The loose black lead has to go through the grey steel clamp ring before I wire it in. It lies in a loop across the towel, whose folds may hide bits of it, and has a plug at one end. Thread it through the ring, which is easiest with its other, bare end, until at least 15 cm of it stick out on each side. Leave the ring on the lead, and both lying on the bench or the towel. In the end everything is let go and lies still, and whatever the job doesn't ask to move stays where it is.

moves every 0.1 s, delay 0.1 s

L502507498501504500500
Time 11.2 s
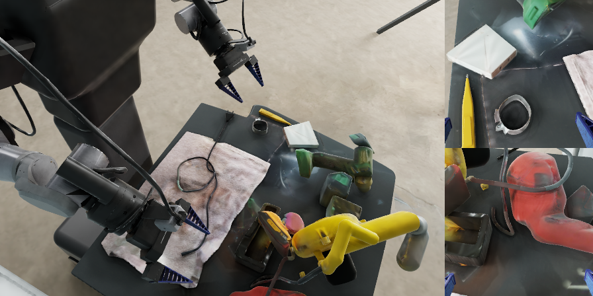C552 R491664304579556476470501405104e376623346 L526667432562556445435496424103e443586504

L504515497501507500500
L507524495502511500491
L508529494503513500491
L506519497502508500494
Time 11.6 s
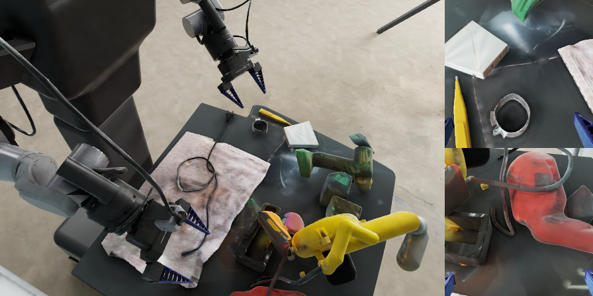C552 R491664304579556476470501405104e376623346 L528675430553557437424498434096e454587506

L504516498501506501493
L504518497501508501494
L506518497502508500500
L504514498502506500500
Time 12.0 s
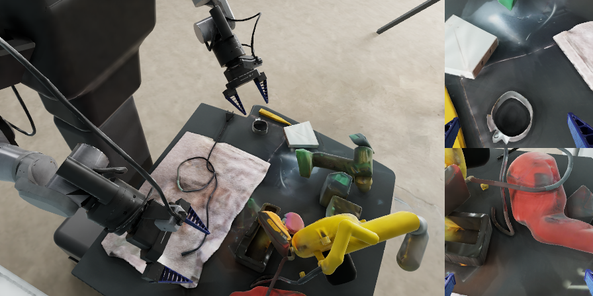C552 R491664304579556476470501405104e376623346 L530682428546559433418499442089e467587505

L503511498501505500495
L502509499501504500495
L502508499501503500500
L502506499500503500500
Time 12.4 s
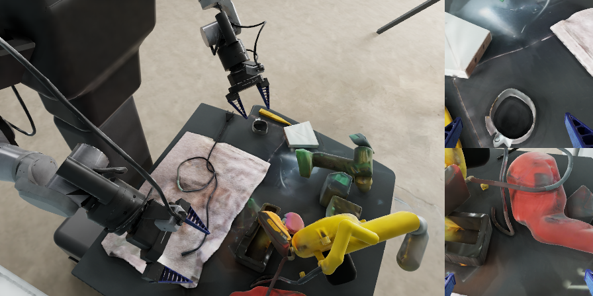C552 R491664304579556476470501405104e376623346 L531686428542559432415499447085e474588504

L502505499
L501506500501502500500
L501505499501503500500
L502505500
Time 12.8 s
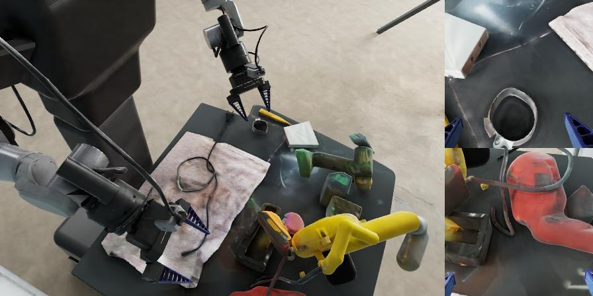C552 R491664304579556476470501405104e376623346 L531688427540560430413500450085e477588503

L501503500
hold
hold
hold
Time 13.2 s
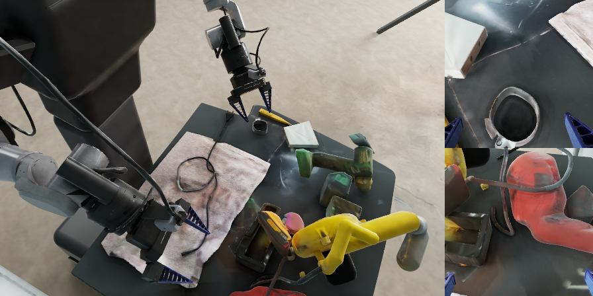C552 R491664304579556476470501405104e376623346 L532689427539560430413500451085e479589502

hold
L501505497
L503510495
L504512494500501500493
L504512495500501500493
L504510495
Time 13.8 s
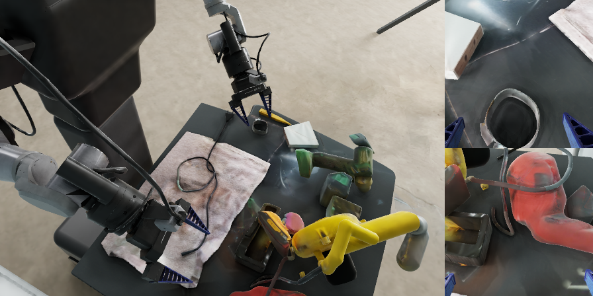C552 R491664304579556476470501405104e376623346 L533693425539560430412500452079e480592500

L503508497
L502506497
L502506498
L501505498
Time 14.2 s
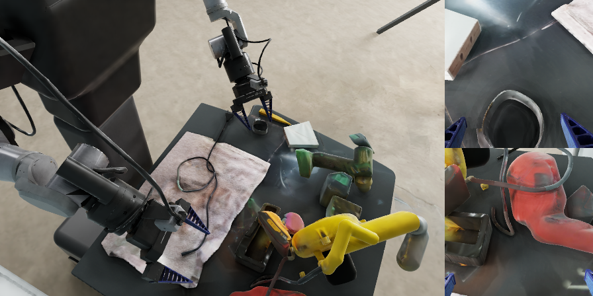C552 R491664304579556476470501405104e376623346 L534696424539560430412500452079e481595498

L501505499
L501504498
L502504498
L501503499
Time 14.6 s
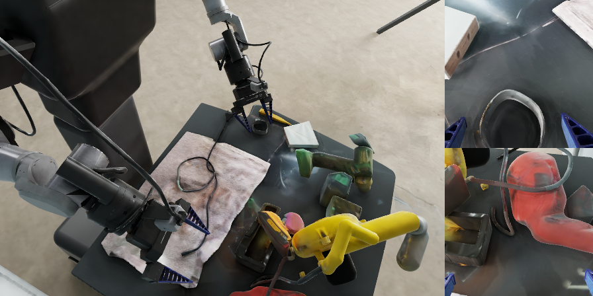C552 R491664304579556476470501405104e376623346 L534698423539560430412500452079e482597497

hold
hold
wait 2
L501503500500500500495
L501505500500500500495
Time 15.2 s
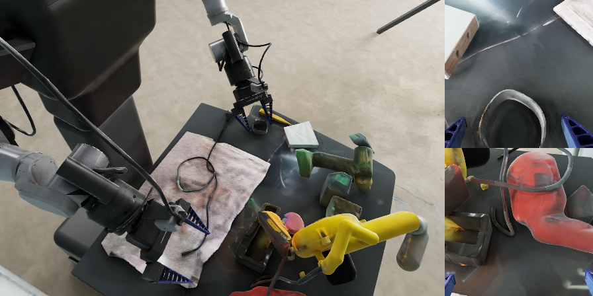C552 R491664304579556476470501405104e376623346 L534699423539560430412500452077e482598497

L500504500500500500491
L500503500500500500493
L500502500500500500460
L500501500500500500460
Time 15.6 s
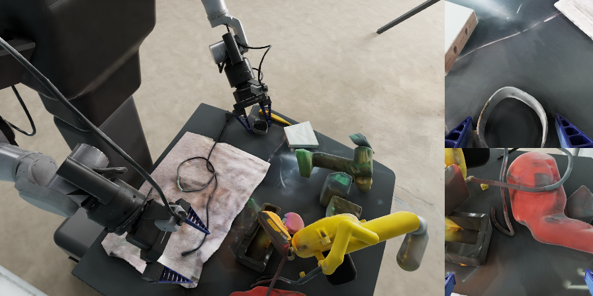C552 R491664304579556476470501405104e376623346 L534700423539560430412500452055e482599496

L500500500500500500460
L500500500500500500460
L500500500500500500460
L500500500500500500460
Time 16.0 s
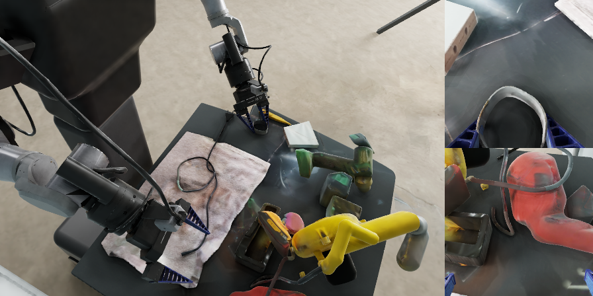C552 R491664304579556476470501405104e376623346 L534700423539560430412500452050e482598496

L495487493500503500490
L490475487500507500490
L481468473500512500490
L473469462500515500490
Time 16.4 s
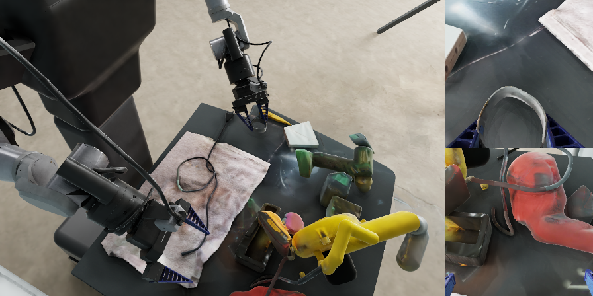C552 R491664304579556476470501405104e376623346 L530692418532561427408500460050e485594497

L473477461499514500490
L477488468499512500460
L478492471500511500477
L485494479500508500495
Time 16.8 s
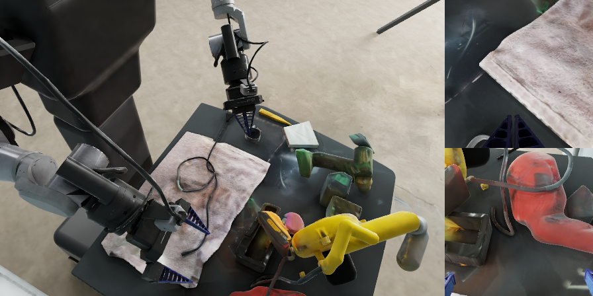C552 R491664304579556476470501405104e376623346 L520686403518560422402500478000e490590497

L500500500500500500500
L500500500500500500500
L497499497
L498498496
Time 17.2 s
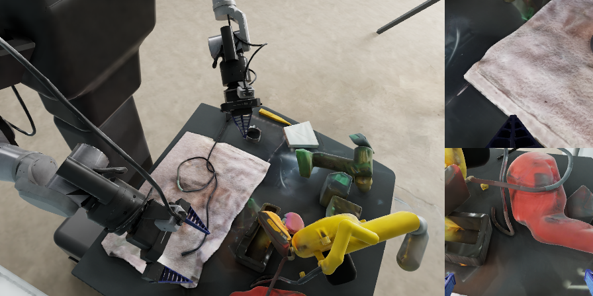C552 R491664304579556476470501405104e376623346 L518685401516559421402500480000e491590496

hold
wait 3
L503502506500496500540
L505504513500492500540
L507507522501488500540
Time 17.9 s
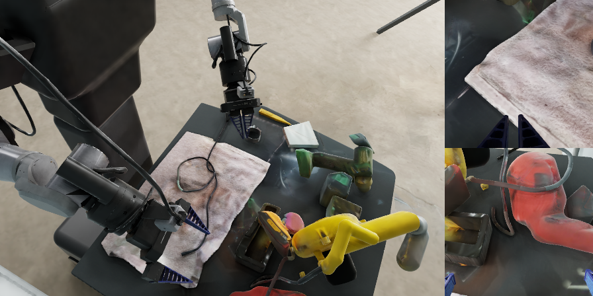C552 R491664304579556476470501405104e376623346 L519686403520559422403500475030e488591497

L509507525501486500540
L506505516500491501540
L505504514500492500526
L507504515500491500510
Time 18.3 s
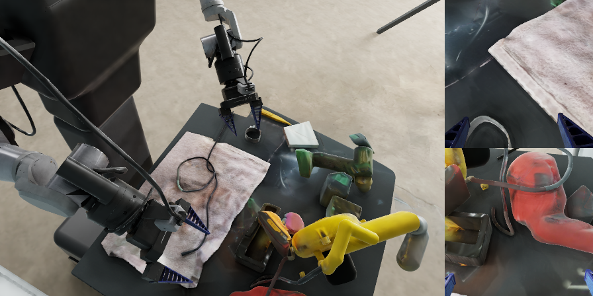C552 R491664304579556476470501405104e376623346 L523688410531560426408500461082e478594500

L504505517500491501500
L505503513500493500500
L504503511500495500500
L504503509500496500500
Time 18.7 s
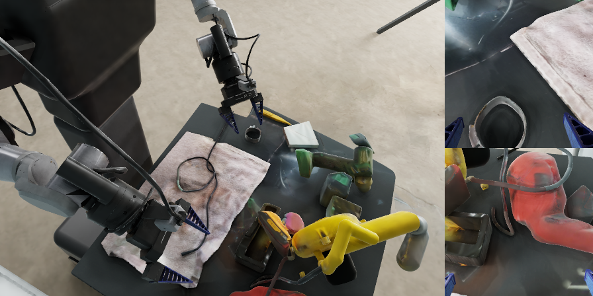C552 R491664304579556476470501405104e376623346 L524689416538560429412499452083e472596501

L503502507500496500500
L502501506500497500500
L502501506501497500500
L502501505
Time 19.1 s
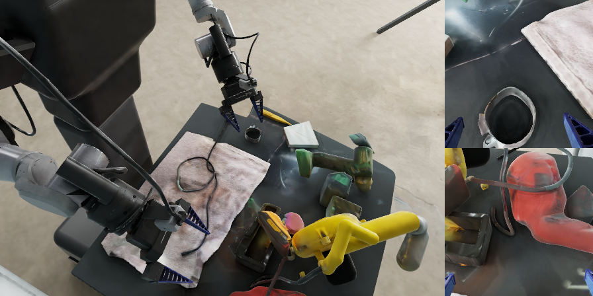C552 R491664304579556476470501405104e376623346 L525690418541560432415500448083e469596501

L501501504500497500500
L502501505
L500501504
L501500502
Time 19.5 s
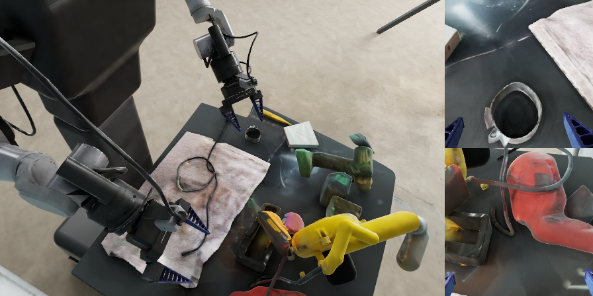C552 R491664304579556476470501405104e376623346 L525691419543560433416499446083e467597501

hold
hold
L502505498
L503509495
L503512492500500499495
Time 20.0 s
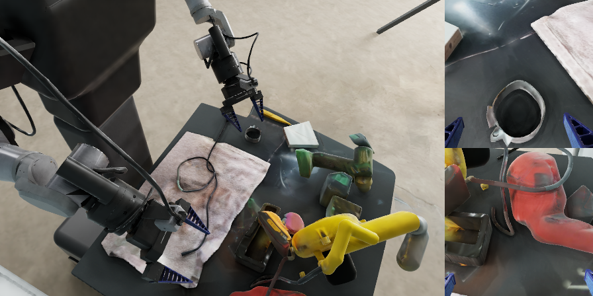C552 R491664304579556476470501405104e376623346 L526692419543560433416500446083e467599500

L504513492500500499495
L503511493
L502508495
L501507497
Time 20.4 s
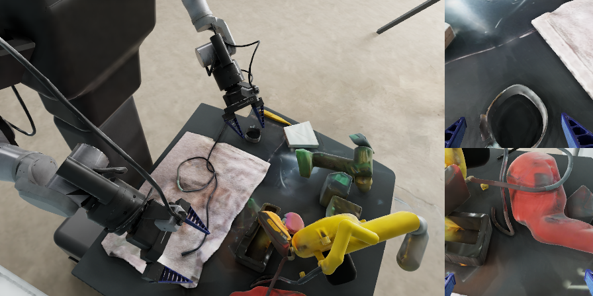C552 R491664304579556476470501405104e376623346 L527697416544560433416500445079e468603497

L501506497
L501505497
L501504498
L501504498
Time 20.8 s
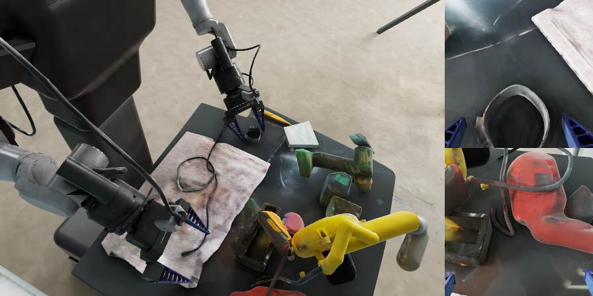C552 R491664304579556476470501405104e376623346 L528699416544560433416500445079e469605496

L501505497
L500504497
L500502499
hold
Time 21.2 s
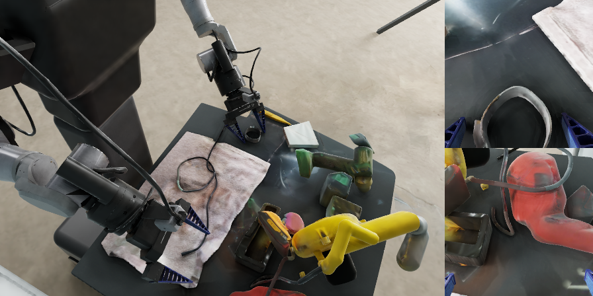C552 R491664304579556476470501405104e376623346 L529700415544560433416500445079e469606495

hold
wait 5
L500500500500499500490
L500499499500499500490
L500499500501500500460
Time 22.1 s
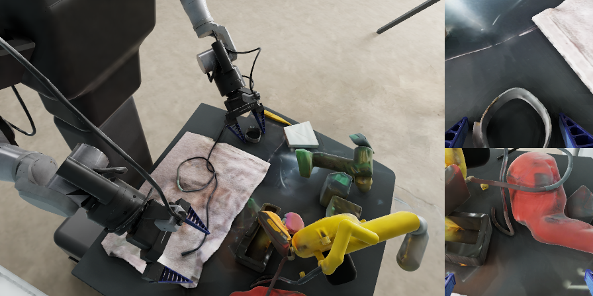C552 R491664304579556476470501405104e376623346 L529700414544560433417500445071e469606495

L500499500500500500460
L501499500500500500460
L501500500500500500460
L500500500500500500460
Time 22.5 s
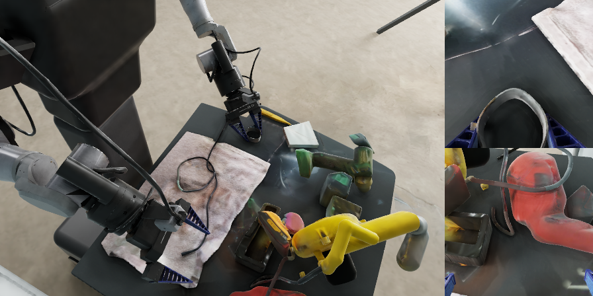C552 R491664304579556476470501405104e376623346 L529700414544560433416500445052e469606495

L500499500500500500460
L496487494500503500490
L492476488500506500490
L484469475499511500490
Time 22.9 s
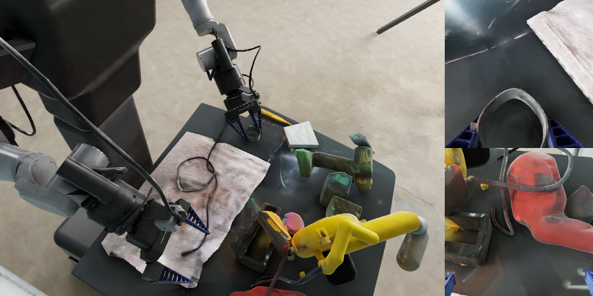C552 R491664304579556476470501405104e376623346 L527696412541560432414501449052e471603496

L476469466499515500490
L475477464499515500490
L477486467499513500490
L479491471500511500490
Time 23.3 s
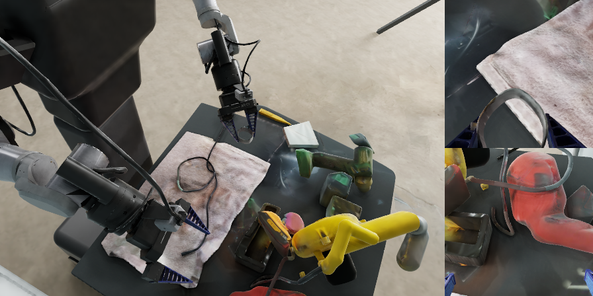C552 R491664304579556476470501405104e376623346 L518687399527560425406500467052e479599497

L479492471500511500490
L478492470500512500490
L479493470500512500490
L479494470499512500490
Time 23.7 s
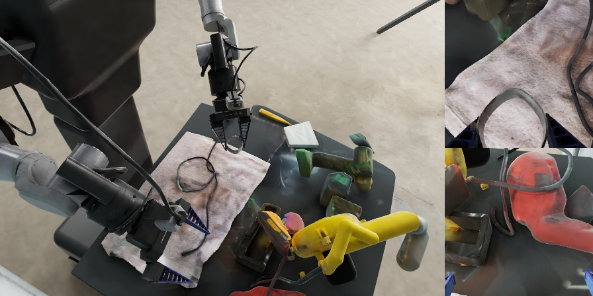C552 R491664304579556476470501405104e376623346 L509684387514560422402500482052e487599493

L479495470499512500490
L478495469500511500490
L487496480500507500490
L486498480499507500490
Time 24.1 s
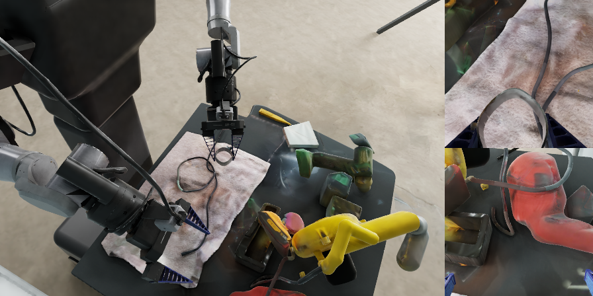C552 R491664304579556476470501405104e376623346 L501682377503560420400500496052e495601486

L482501476500509500490
L478501470500511500490
L486501480500507499490
L486502480500507500490
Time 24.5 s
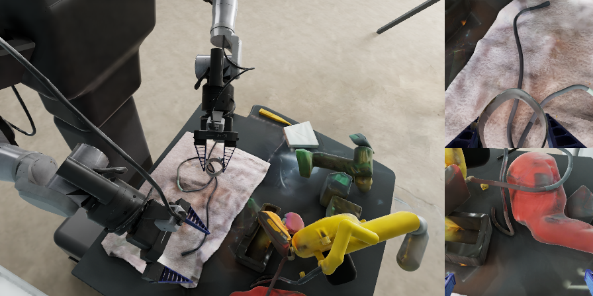C552 R491664304579556476470501405104e376623346 L494683367493560420400500508052e501604478

L481504475500509500490
L480503469499510499490
L486503481500507500490
L487504481500507500490
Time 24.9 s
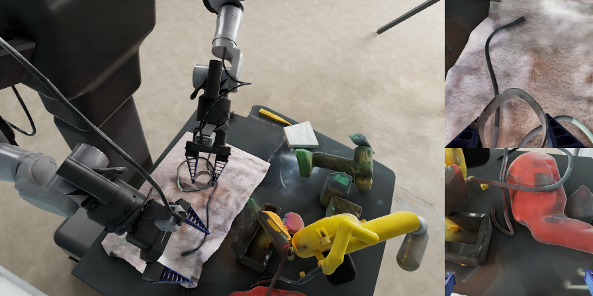C552 R491664304579556476470501405104e376623346 L487684358484560422402500520052e505607468

L482507475500509500490
L478506470499510500490
L488505481500507499490
L490509484500506499490
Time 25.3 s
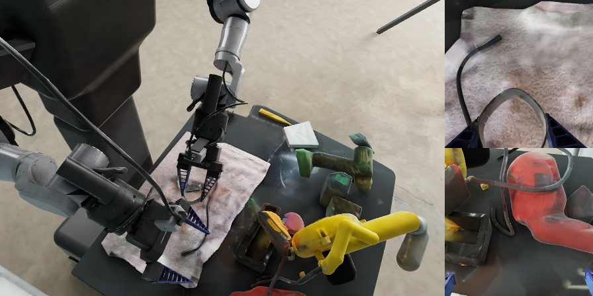C552 R491664304579556476470501405104e376623346 L480687348475560424405500531052e510608456

L488514482500506500490
L487513483500506500490
L491511487500505499490
L495507492500503499490
